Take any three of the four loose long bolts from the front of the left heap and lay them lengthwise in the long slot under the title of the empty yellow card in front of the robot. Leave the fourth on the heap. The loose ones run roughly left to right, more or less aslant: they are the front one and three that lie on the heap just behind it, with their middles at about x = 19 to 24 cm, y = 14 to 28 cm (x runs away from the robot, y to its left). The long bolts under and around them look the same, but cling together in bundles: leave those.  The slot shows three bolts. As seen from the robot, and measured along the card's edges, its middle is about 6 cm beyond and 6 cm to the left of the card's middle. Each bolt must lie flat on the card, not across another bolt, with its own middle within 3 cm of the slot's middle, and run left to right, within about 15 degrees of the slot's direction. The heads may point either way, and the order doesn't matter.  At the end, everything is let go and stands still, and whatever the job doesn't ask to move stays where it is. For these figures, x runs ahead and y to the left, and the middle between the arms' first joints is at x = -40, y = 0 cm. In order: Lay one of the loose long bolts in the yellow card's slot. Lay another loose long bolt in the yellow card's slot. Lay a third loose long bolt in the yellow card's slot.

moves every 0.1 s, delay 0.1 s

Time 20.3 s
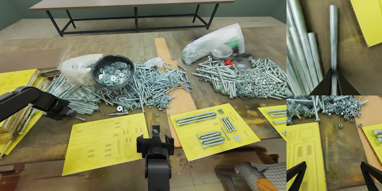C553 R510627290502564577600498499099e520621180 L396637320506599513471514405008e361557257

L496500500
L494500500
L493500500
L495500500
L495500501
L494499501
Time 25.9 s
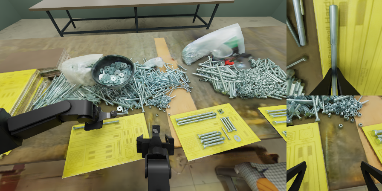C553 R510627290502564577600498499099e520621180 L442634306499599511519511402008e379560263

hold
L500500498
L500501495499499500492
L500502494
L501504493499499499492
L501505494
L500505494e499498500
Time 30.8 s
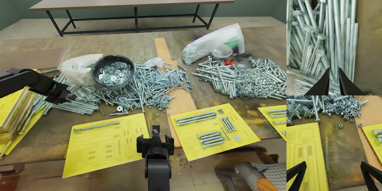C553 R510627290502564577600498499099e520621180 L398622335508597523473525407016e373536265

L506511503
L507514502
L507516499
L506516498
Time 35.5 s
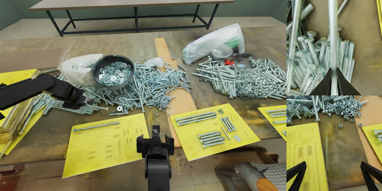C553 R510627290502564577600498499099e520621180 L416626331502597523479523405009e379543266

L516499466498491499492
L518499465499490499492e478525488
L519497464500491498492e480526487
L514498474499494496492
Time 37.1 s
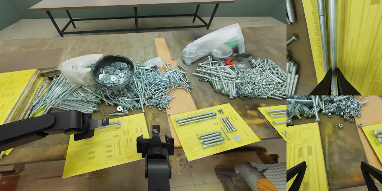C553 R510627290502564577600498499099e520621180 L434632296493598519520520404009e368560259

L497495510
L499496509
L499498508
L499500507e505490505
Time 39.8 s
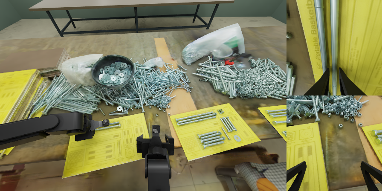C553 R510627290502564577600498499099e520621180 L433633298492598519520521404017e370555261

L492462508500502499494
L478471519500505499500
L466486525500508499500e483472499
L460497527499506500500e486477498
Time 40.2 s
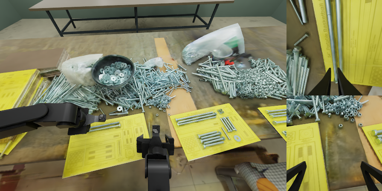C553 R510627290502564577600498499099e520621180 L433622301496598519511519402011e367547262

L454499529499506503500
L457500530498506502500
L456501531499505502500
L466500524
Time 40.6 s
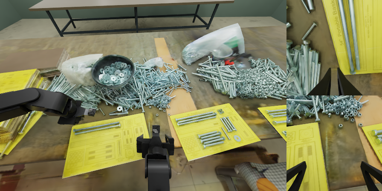C553 R510627290502564577600498499099e520621180 L422621309501599516495516401011e365540262

L467499521500501502500
L464501521498507501500
L457499530499506502500
L469497523
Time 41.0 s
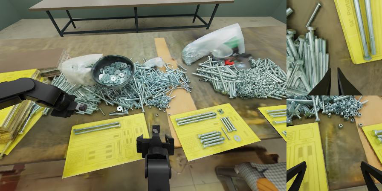C553 R510627290502564577600498499099e520621180 L412621317502599514485514402011e366537263

L477500520499503501500
L481505518497509499500
L478504520499504501500
L481507516e511504504
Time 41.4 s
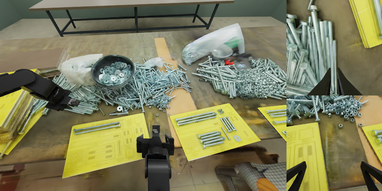C553 R510627290502564577600498499099e520621180 L403621324505599512476512404011e370535265

L487513509
L495518504
L497519498
L497518497
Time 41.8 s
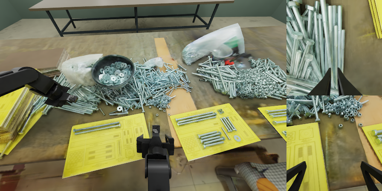C553 R510627290502564577600498499099e520621180 L400622329504599514476514404011e374536266

L495517497
L496517497
L497518496
L496516496
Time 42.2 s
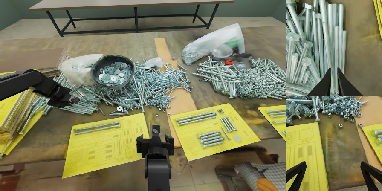C553 R510627290502564577600498499099e520621180 L400625330504599514476514404011e376537266

L496515496
L496516496
L497514495
L497512494
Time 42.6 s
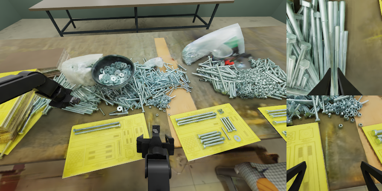C553 R510627290502564577600498499099e520621180 L400628330504599514476514404011e378539267

L498509495
L497509495
L497509496
L497509495
L498507496
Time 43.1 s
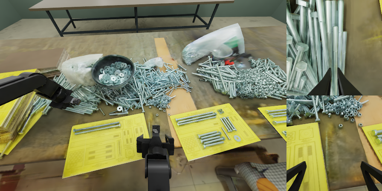C553 R510627290502564577600498499099e520621180 L399629330504599513476513404011e378539267

L500504498
hold
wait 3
L499503500
L499506500
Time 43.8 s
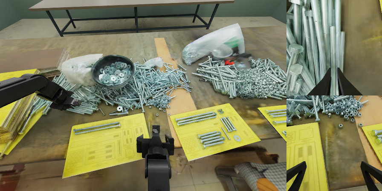C553 R510627290502564577600498499099e520621180 L399631329503599512476513404011e378541267

L500508500
L501507500
L501506501
L500505502
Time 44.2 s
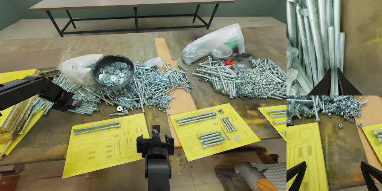C553 R510627290502564577600498499099e520621180 L399633329503599512476513404011e380542267

L499505500
L499503499
L499501499
hold
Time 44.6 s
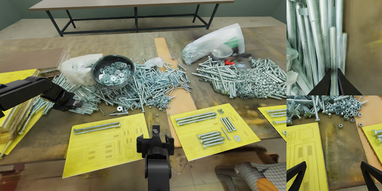C553 R510627290502564577600498499099e520621180 L399634330503599513476513404011e381543267

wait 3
L499501499500500500489
L499501499500500500489
L499501499499500500492
L499501499499500500492
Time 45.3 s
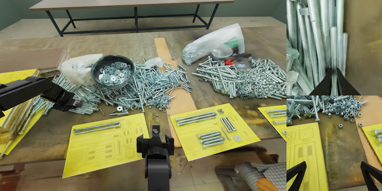C553 R510627290502564577600498499099e520621180 L399634330503599513476513404008e381543267

L499501499500500501492
L503500498
L506499497
L508498498
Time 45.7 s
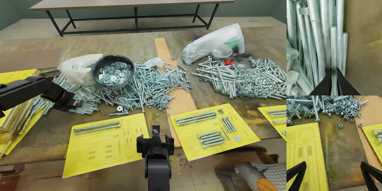C553 R510627290502564577600498499099e520621180 L399634330502599513476513404008e381543267

L508496497
L507493497499500500492
L504490497
L500488499501500500492
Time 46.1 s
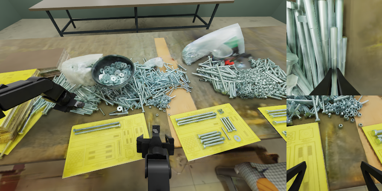C553 R510627290502564577600498499099e520621180 L401634329500599512476512404008e381543267

L500489500
L499491501
L499492502
L499492503
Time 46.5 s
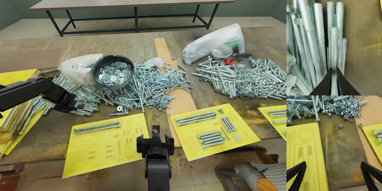C553 R510627290502564577600498499099e520621180 L401633327499599512475512404008e379542267

L499492502
L499492502
L499493503
L499494503
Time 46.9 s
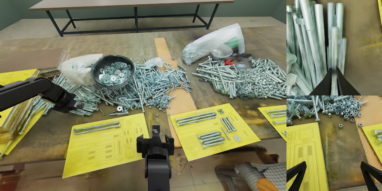C553 R510627290502564577600498499099e520621180 L401633327500599512476512404008e378542266

L498495504
L499496504
L499496503
L500497503
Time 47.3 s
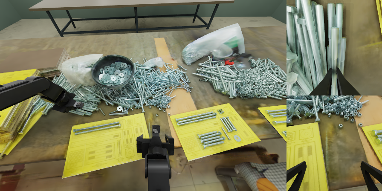C553 R510627290502564577600498499099e520621180 L401632327500599512476512404008e378542266

L499498502
hold
hold
hold
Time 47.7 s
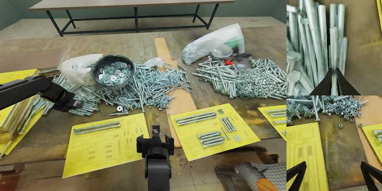C553 R510627290502564577600498499099e520621180 L401632328500599512476512404008e378541266

L498500502
L497500504
L497499503500500503492
L500499502501499505493
L502499500501499506492
L505500499501500505492
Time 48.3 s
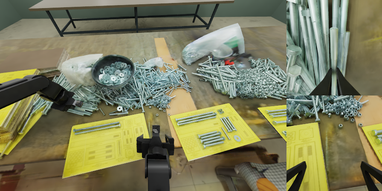C553 R510627290502564577600498499099e520621180 L399631329496599514477513404008e378541267

L506501498
L506502498
L506502498
L506502498
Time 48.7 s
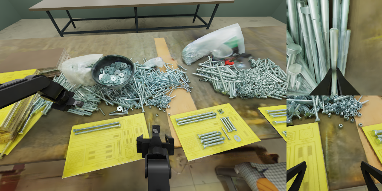C553 R510627290502564577600498499099e520621180 L399630329493599515477513404008e378541267

L506502498
L505502498
L505502498
L504502499
L503502499
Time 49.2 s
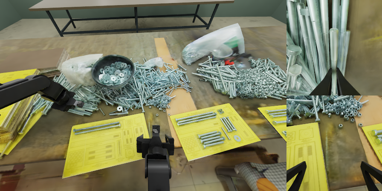C553 R510627290502564577600498499099e520621180 L399630329492599514476512404008e379541267

L503502499
L501502499
L501502499
hold
L502501500
L503500501
L502500501
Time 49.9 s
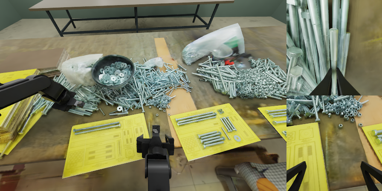C553 R510627290502564577600498499099e520621180 L400630329492599514476512404008e379541267

hold
L498500501
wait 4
L499500500501500502493
L499500500501500505493
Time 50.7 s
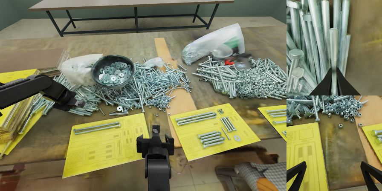C553 R510627290502564577600498499099e520621180 L400630329492599515476512404008e380541267

L502500498501500505493
L503501498501500505493
L503502498
L504502497
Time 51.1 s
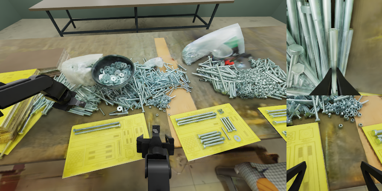C553 R510627290502564577600498499099e520621180 L399630330485597516476513404008e380541267

L502502498
L502503497
L501502498
L502502498
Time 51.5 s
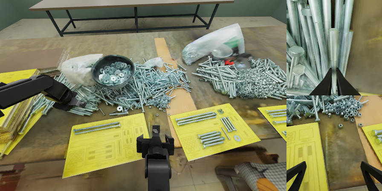C553 R510627290502564577600498499099e520621180 L400630329485597516476512404008e381541267

L501501499
L501501499
hold
hold
hold
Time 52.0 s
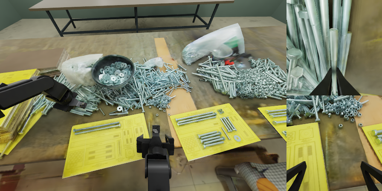C553 R510627290502564577600498499099e520621180 L400630329485597516476512404008e381542267

hold
L503500498
L507501497
L510501496
L514501495
L512500497
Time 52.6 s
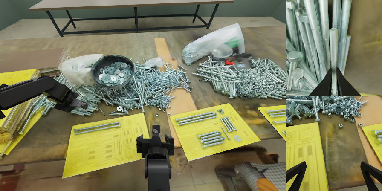C553 R510627290502564577600498499099e520621180 L401630328483597516477512404008e381542267

L513501496
L515502495
L517502495
L514503495
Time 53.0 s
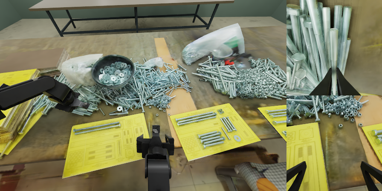C553 R510627290502564577600498499099e520621180 L404630328483597517477513404008e381542267

L509503497
L508500498
L509499499
L507500499
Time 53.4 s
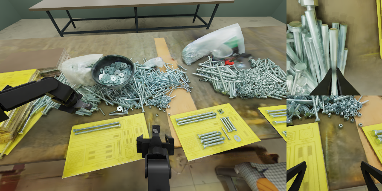C553 R510627290502564577600498499099e520621180 L408630327485597516476512404008e382543267

L504501499
hold
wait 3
L504500498
L508500496
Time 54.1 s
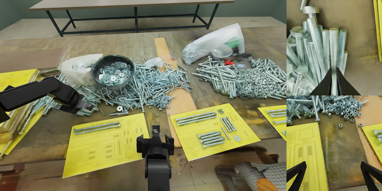C553 R510627290502564577600498499099e520621180 L409630326485597516476512404008e382543267

L511500496
L511501497
L511500498
L508500498
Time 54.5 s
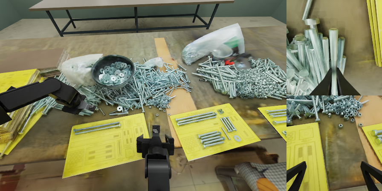C553 R510627290502564577600498499099e520621180 L412630325485597516476512404008e383544267

L506500498
L506500498
L508500498
L508500499
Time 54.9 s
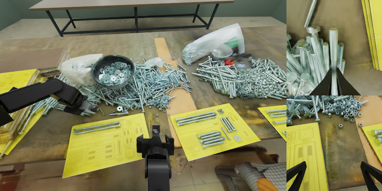C553 R510627290502564577600498499099e520621180 L415630324485597516476512404008e384544267

L505500499
hold
hold
hold
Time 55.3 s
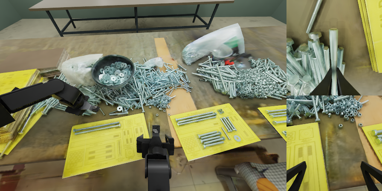C553 R510627290502564577600498499099e520621180 L416630324485598516476512404008e384544267

hold
L506500497
L512498494
L519494489500499500493
L522490486
L525486482500496499493
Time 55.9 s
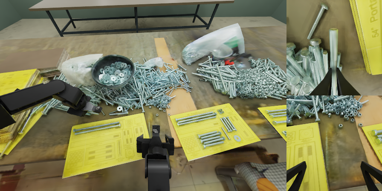C553 R510627290502564577600498499099e520621180 L421629321483597516478512403008e384545267

L523484478500492500493
L517487482500495500493
L516494481499493499493
L516499480499487500493
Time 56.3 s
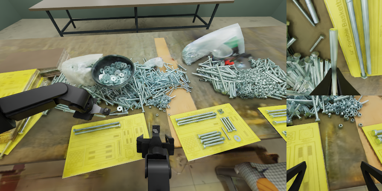C553 R510627290502564577600498499099e520621180 L432623314482597514488512402008e384546267

L519502478499489500493
L524502476499490500493
L529500476500489500493e515495503
L532500477499492499493e520489505
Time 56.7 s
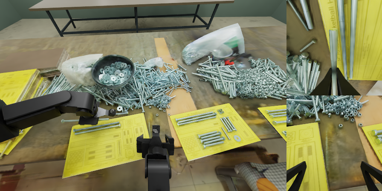C553 R510627290502564577600498499099e520621180 L437624308479597510506512401008e383550266

L523503482501496503493
L517502491502494501493
L512504493501495500493
L507510494e514490503
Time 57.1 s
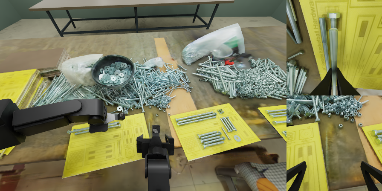C553 R510627290502564577600498499099e520621180 L448625300479598507520511403008e390549267

L504514496e515487503
L495510503503503505493
L498502508503500502493
L498502509
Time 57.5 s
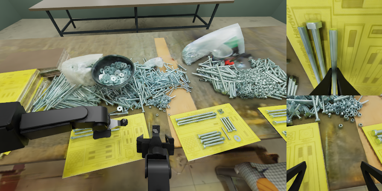C553 R510627290502564577600498499099e520621180 L450631295480598504520508402008e395548268

L498501508e510486503
L497503506e511485503
L495501509503502503493
L497501510
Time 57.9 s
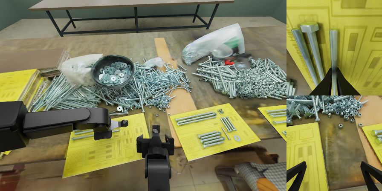C553 R510627290502564577600498499099e520621180 L450634295479598504520508402008e397546268

L497500509
L497500507
L498500506e506492501
L498500506e506492501
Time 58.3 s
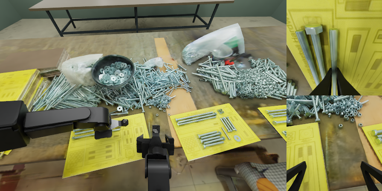C553 R510627290502564577600498499099e520621180 L451634296480598504520508402008e398546268

L497499506
L497499506
L498499505
L498499504
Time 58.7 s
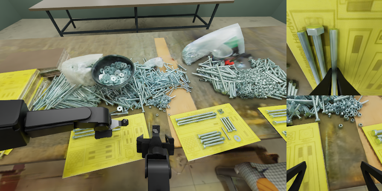C553 R510627290502564577600498499099e520621180 L451634297480598505520509402008e399545269

L498499503
L498499502
L498499502
hold
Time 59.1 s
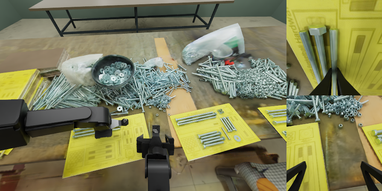C553 R510627290502564577600498499099e520621180 L450634297479598506520510402008e399545269

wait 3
L500499500500499500514
L500499500500499500508
L501499500500500500506
hold
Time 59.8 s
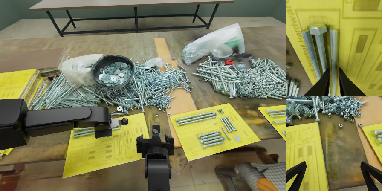C553 R510627290502564577600498499099e520621180 L450634298479598506520510403016e399544269

hold
hold
L501492499
L501484499
L498471500
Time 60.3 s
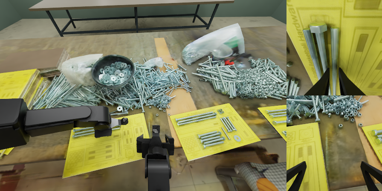C553 R510627290502564577600498499099e520621180 L450633298478597506521511403016e399543269

L496463497
L482463495e474466501
L470466492e467464498
L460472490
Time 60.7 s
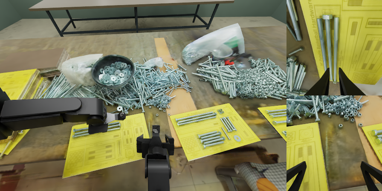C553 R510627290502564577600498499099e520621180 L449621297479598506521510403016e395535269

L460478485
L469485485
L478488488e480481494
L489494492e492487497
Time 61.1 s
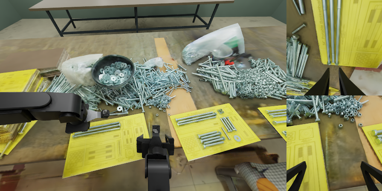C553 R510627290502564577600498499099e520621180 L436610295479598507521512403016e381525267

L493498497
L495502497
L495503497
L495503497
L495503497
